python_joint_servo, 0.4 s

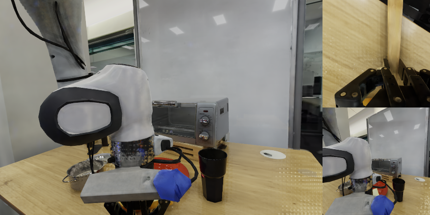R joints -41 27 0 -147 -2 175 -66, 318 -279 19, -2 -1 -100, -44 90 0, 21. Camera 80 -468 326, 88 45 -14, 45 -89 -6
arm.servo_j([-0.716, 0.470, 0.006, -2.573, -0.033, 3.051, -1.144])
arm.gripper.move(0.021)

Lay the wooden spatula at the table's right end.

arm.servo_j([-0.478, 0.399, -0.176, -2.549, -0.122, 2.898, -0.992])
arm.gripper.move(0.000)
